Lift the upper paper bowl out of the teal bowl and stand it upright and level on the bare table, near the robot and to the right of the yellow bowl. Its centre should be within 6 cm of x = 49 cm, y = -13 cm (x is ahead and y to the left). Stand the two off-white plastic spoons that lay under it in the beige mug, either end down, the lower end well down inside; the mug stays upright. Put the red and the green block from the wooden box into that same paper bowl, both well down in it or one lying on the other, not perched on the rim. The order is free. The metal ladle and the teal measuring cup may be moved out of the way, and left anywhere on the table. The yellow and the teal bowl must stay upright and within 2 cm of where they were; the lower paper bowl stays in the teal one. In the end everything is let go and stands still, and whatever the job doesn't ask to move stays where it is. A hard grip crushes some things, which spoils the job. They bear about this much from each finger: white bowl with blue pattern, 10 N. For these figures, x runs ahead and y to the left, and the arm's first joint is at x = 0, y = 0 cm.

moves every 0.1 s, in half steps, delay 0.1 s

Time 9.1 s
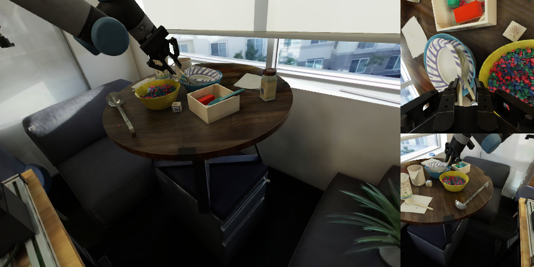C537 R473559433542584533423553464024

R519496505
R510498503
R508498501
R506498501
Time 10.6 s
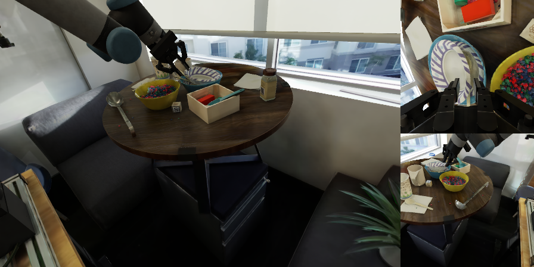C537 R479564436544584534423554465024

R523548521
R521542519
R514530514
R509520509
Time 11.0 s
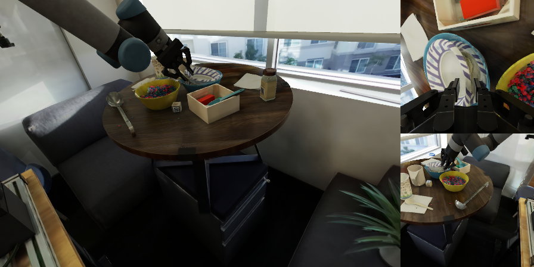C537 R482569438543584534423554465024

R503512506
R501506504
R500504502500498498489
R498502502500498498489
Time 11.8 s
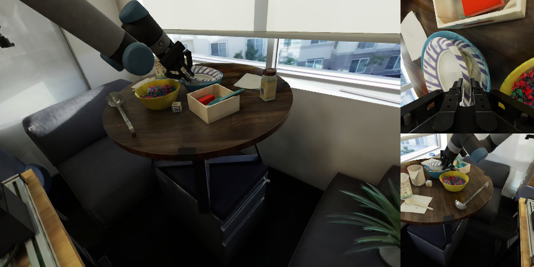C537 R483571439544583534424555465013

hold
hold
R500476498
R500450498
R499418494
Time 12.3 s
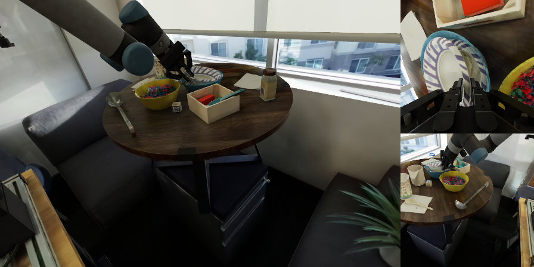C537 R482571439544583534424554465013

R499392492500498500500
R491394465502490498500
R483404440502482498500
R471430399503470495500
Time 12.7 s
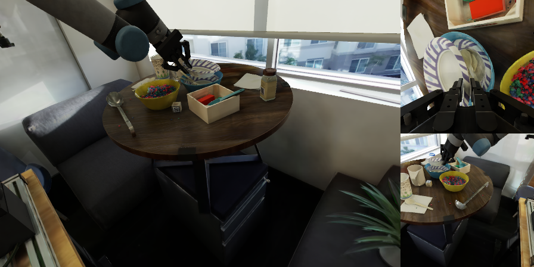C537 R481560437543584535424554463013

R460456366503460493500
R451476341505454491500
R447486328505450489500
R444492322506448487500
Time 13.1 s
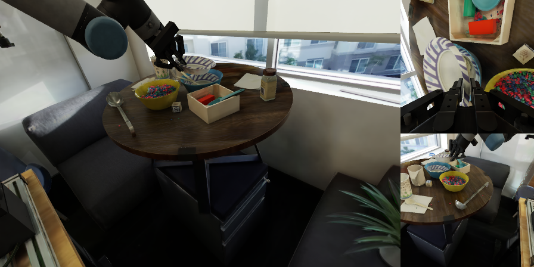C537 R477556423539583541431555453013

R442494320508448487500
R441496319508448485500
R439496319510448484500
R439498319510448482500
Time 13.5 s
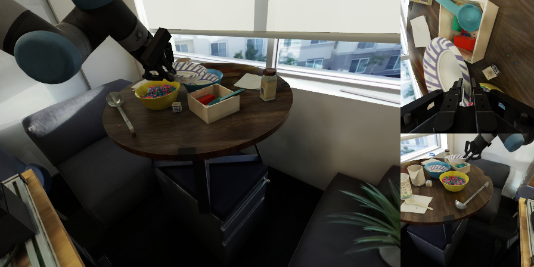C537 R470556399531580552447560440013

R440500321511450480500
R443522330511454480500
R447542340513456480500
R457574371512466482500
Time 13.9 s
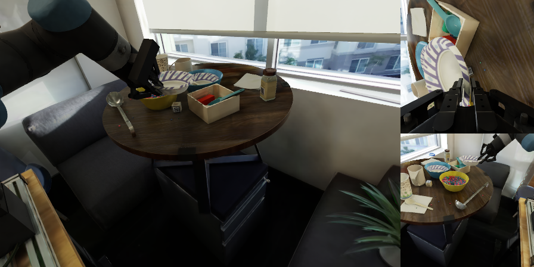C537 R463558377525575561465565433013

R467602400510474486500
R478606434506482489500
R488606459503490493500
R493578479501494496500
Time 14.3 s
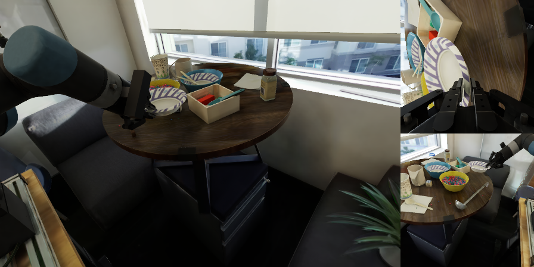C537 R459569366522572566476570432013

R496550488
R499526494
R502512498
R502504498
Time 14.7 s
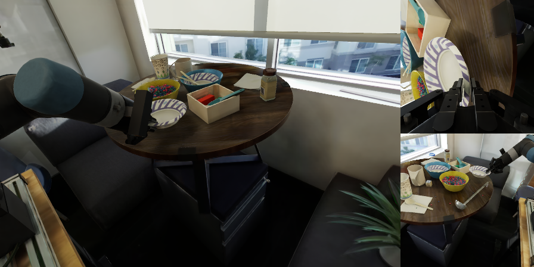C537 R458575365522572566477570432013

hold
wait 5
R500522500
R502544502
R500556502
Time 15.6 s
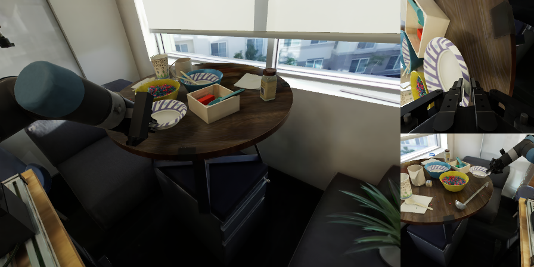C537 R458577364522571566478570432013

R500560502
R498546502
R498532502
R498518502
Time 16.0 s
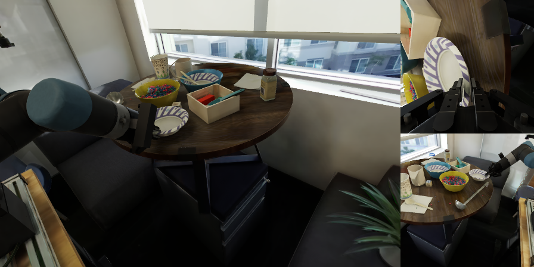C537 R459583364522571566478570432013

R498510502
R498504500500500500509
R498502500500500500509
R498502500500500500509
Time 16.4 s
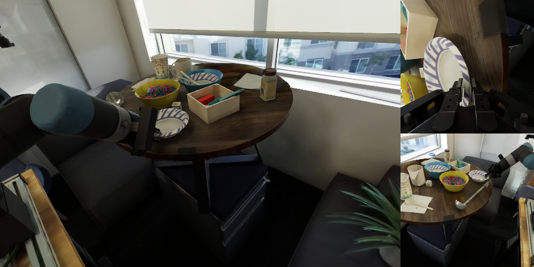C537 R459584364522571566478570432013

R500500500500500500509
hold
hold
hold
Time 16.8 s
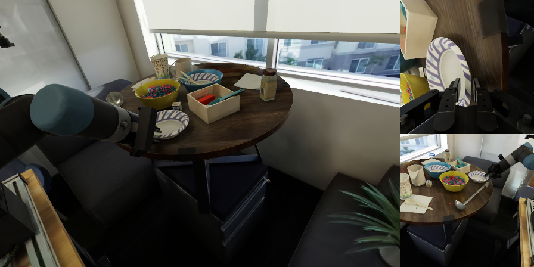C537 R458584365522571566478570432022

R495480482
R489462465
R485428452
R482402444
R490368459
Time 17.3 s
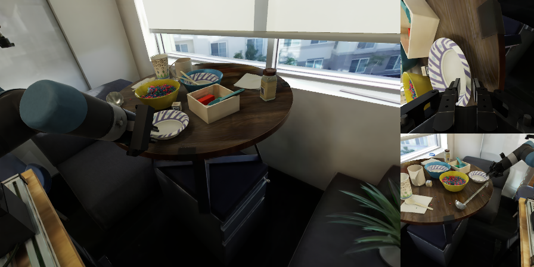C537 R457579361522572566477570432022

R498340474498500498500
R534346509484492498520
R564358539471486496520
R606392574453478497520
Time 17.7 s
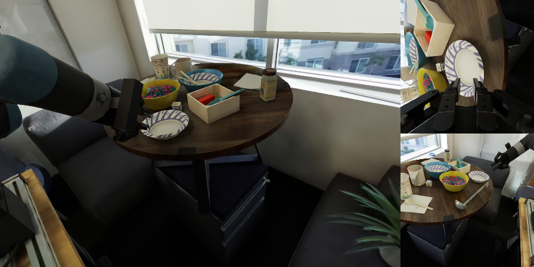C537 R458564358521573565478569431022

R636422600441470496520
R661446618433466498512
R674460630427462498500
R680470638425458501500
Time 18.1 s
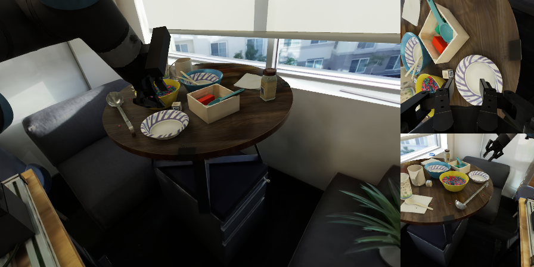C537 R472554368515585550487552415042

R682474639426456505500
R677476636428456506500
R671476633431456510500
R644480613443462510500
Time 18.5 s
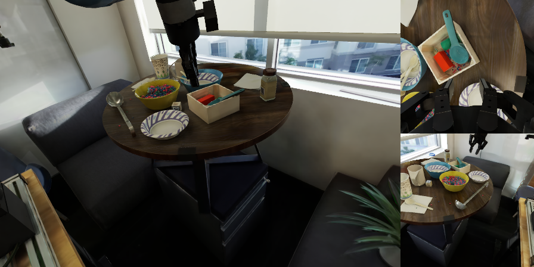C537 R494551384507597524503524403042

R619484594453468511500
R580490563469478507500
R548494540480486505500
R527496520488492502500
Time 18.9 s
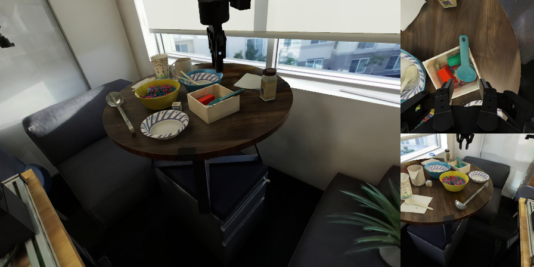C537 R509549395501600504516504401042

R514498510494496501500
R507498503
R504500501
hold
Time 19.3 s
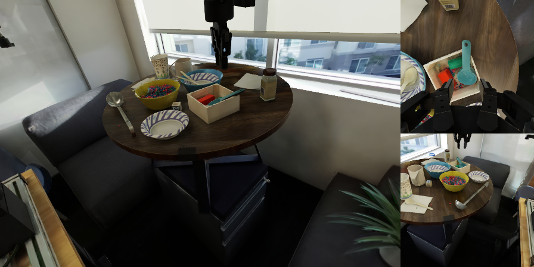C537 R511548397500600500518500402042

hold
hold
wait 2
R517520504504500485500
R535540507506500473500
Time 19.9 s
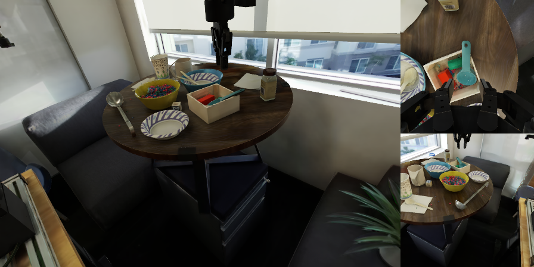C537 R512549397500600500518500402042

R563572513509500452500
R585594518513500435500
R581606517510500442500
R571608514508500454500
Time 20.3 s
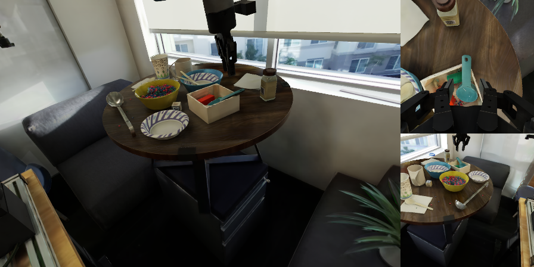C537 R518556399517599503519500402042

R550596511504500473500
R535584507502500486500
R521562505501500494500
R510542503
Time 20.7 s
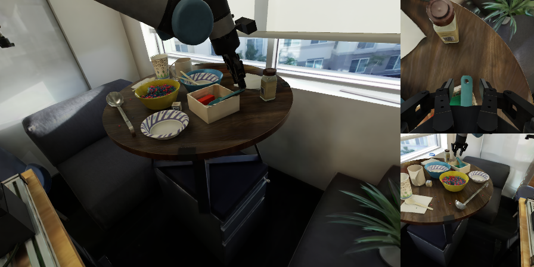C537 R526567400531595506519500402042

R504524501
R500514500
R500508498500500500460
R498506498500500500460
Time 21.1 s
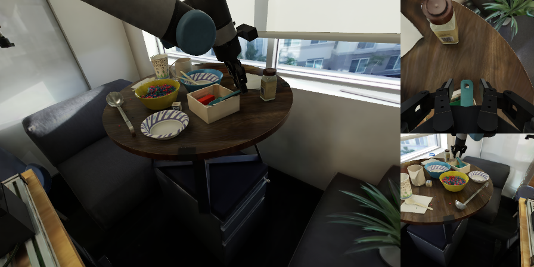C537 R527571401532595506519500402042

R498504498500500500460
hold
R500502498500500500467
R500500500500500500480
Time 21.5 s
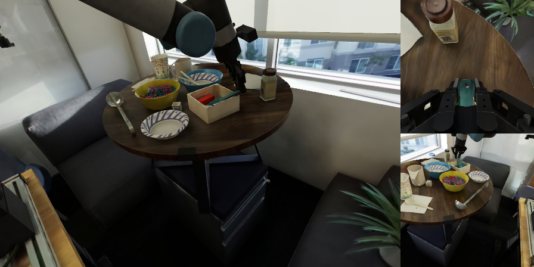C537 R527571401532594506519500402021

R500500500500500500479
R500472500500500500479
R500444498
R500406498
R502372500
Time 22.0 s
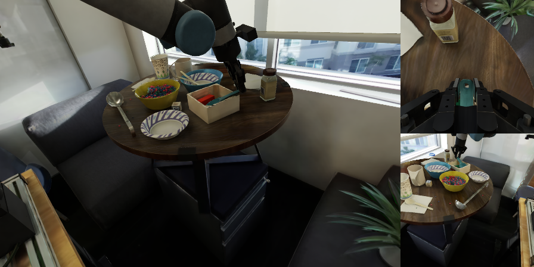C537 R526570401532595506519500402021

R516372496495484507490
R529384490492470513490
R546418485487450524490
R558448480484434533490
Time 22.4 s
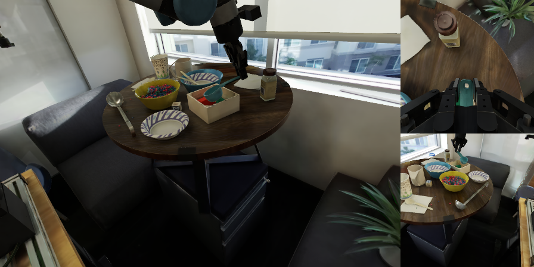C537 R528556400527596506526498403021

R561496477483428539490
R559538477482428545490
R544592482479444548490
R530636486477462548490
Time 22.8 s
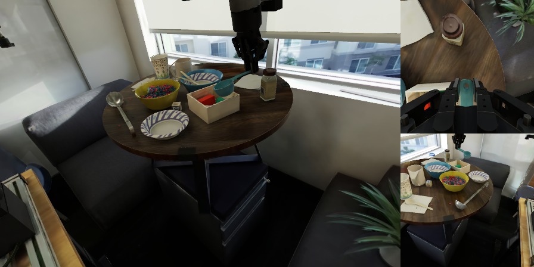C537 R534556398512599504550498413021

R517654490476478544490
R507658493475488538490
R504634497482494527490
R500610500488498518490
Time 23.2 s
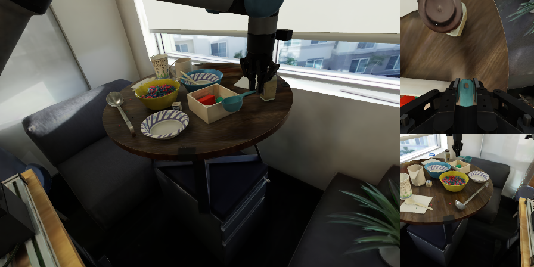C537 R537573396493600495560500420021

R500572502493498509490
R500542502
R502520502
R502508502
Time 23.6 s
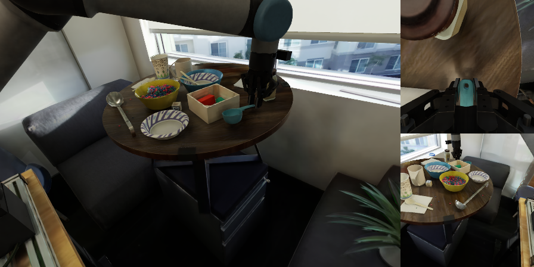C537 R537584396487599491561501421021

R502500502500500500514
R502496502500500500508
R502496502500500500508
R502496502500500500508
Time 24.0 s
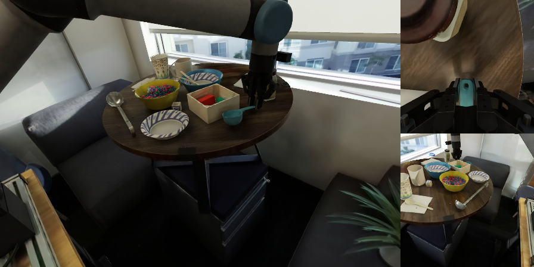C537 R537585396487599491561500421021

R500496500500500500508
R500498500
hold
hold
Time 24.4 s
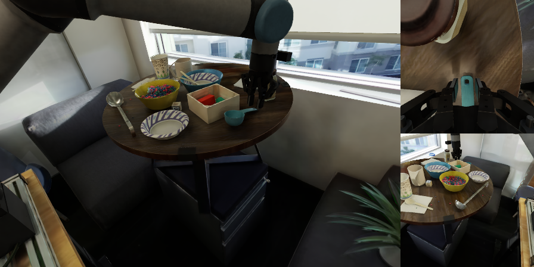C537 R537585396487599491561500421029

R500470500
R500440500
R496396501500506498500
R492356503500510498500
R471354510499534494540
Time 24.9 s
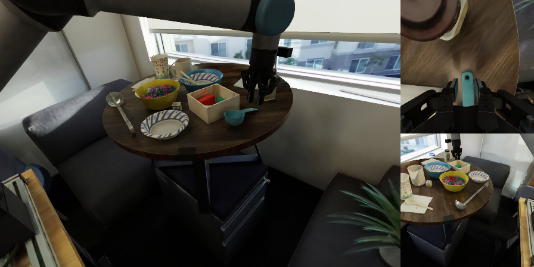C537 R537578396487599490561500420029

R452362517499556490540
R431398524498578488540
R417430528498594486540
R408460532498604486531
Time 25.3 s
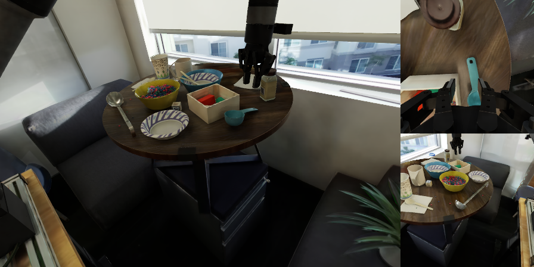C537 R532565398488599492544498410044

R404480532498608486516
R402494534498610488500
R400500535498612488500
R400504535501612490500
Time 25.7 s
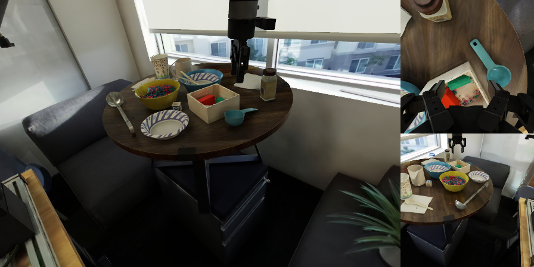C537 R520562402491599496496495400068

R398506535501614490500
R398506535503614492500
R398506533503614492500
R409506529503602493500
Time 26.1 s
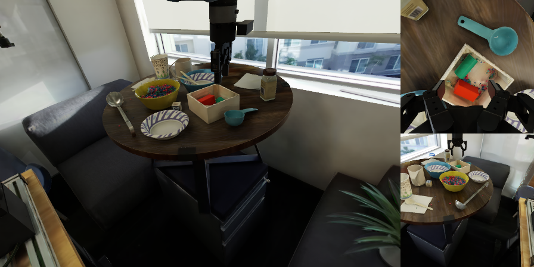C537 R510563406493600499456496410068

R421504526503588495500
R444502518503562495500
R463498511502540498500
R479496507502522498500
